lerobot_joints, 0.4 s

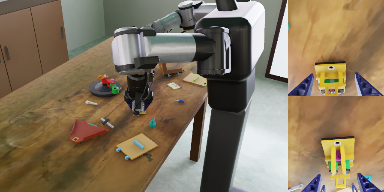R joints -83 -36 76 -79 -108 60 29, 347 62 63, -18 42 -89, -92 -40 0, 47. L joints -85 76 -98 -127 73 44 -102, 311 149 45, 12 -21 -97, 91 42 2, 54. Camera -241 1130 788, 40 -76 -51, -88 -47 0
{"right_j1.pos": -82.7, "right_j2.pos": -36.0, "right_j3.pos": 76.1, "right_j4.pos": -78.7, "right_j5.pos": -108.1, "right_j6.pos": 60.3, "right_j7.pos": 28.5, "right_grip.pos": 45, "left_j1.pos": -85.3, "left_j2.pos": 75.9, "left_j3.pos": -98.0, "left_j4.pos": -126.7, "left_j5.pos": 72.7, "left_j6.pos": 44.0, "left_j7.pos": -102.2, "left_grip.pos": 52}

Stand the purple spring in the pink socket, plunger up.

{"right_j1.pos": -86.7, "right_j2.pos": -40.0, "right_j3.pos": 79.4, "right_j4.pos": -80.8, "right_j5.pos": -104.4, "right_j6.pos": 64.0, "right_j7.pos": 33.6, "right_grip.pos": 35, "left_j1.pos": -83.0, "left_j2.pos": 82.3, "left_j3.pos": -97.6, "left_j4.pos": -125.4, "left_j5.pos": 77.7, "left_j6.pos": 41.7, "left_j7.pos": -91.7, "left_grip.pos": 51}
